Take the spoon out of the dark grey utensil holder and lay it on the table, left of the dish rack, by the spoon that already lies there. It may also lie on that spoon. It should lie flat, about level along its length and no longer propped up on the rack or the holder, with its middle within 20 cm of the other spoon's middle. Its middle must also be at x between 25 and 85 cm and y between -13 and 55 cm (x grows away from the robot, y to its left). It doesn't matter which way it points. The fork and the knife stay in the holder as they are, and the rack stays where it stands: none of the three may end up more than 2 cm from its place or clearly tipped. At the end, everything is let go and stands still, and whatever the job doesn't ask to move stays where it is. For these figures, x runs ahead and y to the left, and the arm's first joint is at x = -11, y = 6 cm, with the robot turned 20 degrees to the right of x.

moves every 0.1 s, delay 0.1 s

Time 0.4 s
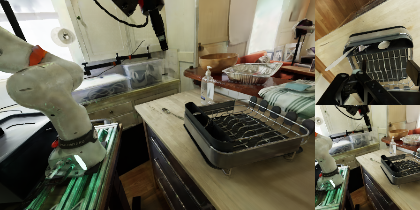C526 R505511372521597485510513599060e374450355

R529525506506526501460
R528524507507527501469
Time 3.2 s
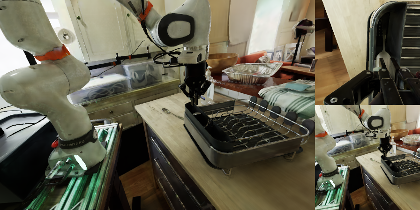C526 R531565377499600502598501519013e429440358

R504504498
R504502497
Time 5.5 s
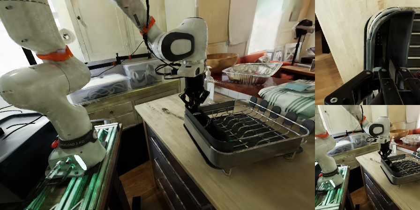C526 R531577381500600500598499518013e438442357

R500509502
R500509502
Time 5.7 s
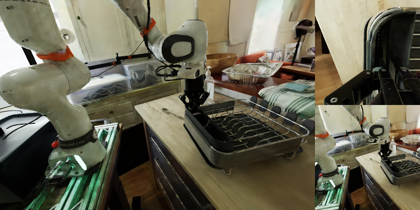C526 R531579381500600500598499518013e440443356

R500510501
R500508501
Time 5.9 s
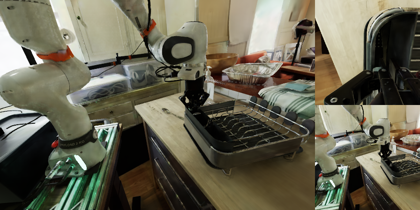C526 R531580382500600500598499519013e441443356

R500505501
R500503500
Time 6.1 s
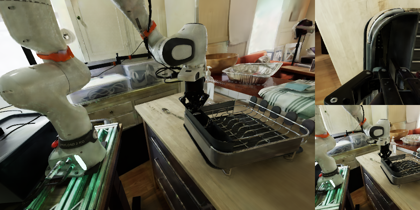C526 R531581382500600501598499519013e441443356

hold
hold
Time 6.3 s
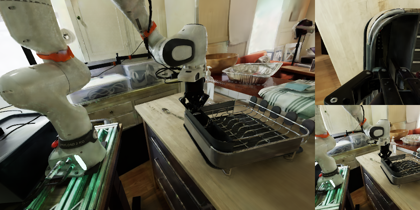C526 R531581382500600501598499519013e442444356

hold
R500501500500500500486
R500501500500499500486
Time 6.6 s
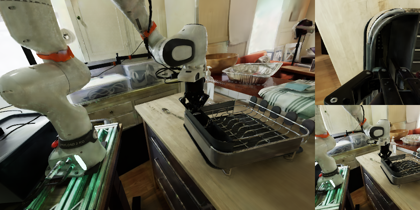C526 R531581382500600501598499518012e442444356

R500500500500499500489
R500500500500499500495
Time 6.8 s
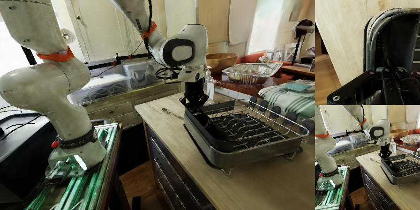C526 R531582382500600501598499518005e442444356

R500500500500500500495
R500500500500500500495
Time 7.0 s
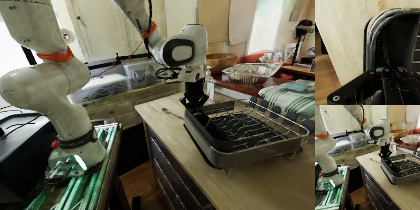C526 R532582382500600500598499519005e442444356

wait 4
R500491500
R500482499
R500465497
R500448496
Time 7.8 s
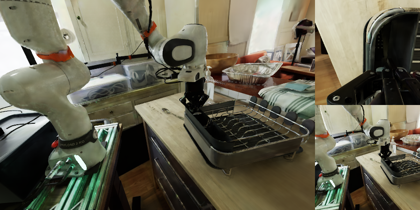C526 R532581382501600500598499519005e442444356

R497430498
R495418501
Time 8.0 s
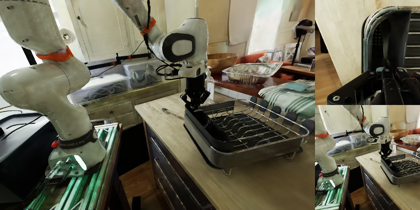C526 R533575381501600500598499518005e438442357

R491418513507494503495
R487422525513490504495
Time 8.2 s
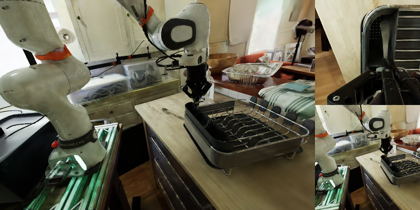C526 R534565381502600500598499518005e431441358

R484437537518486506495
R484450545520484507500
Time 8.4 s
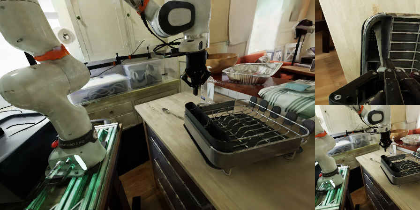C526 R533554384500600505597499523000e425440360

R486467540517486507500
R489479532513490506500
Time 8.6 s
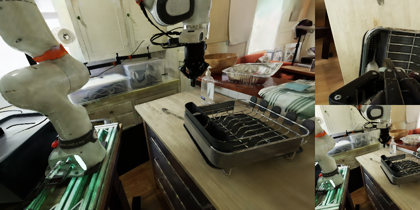C526 R531547389497599513596499529000e422439360

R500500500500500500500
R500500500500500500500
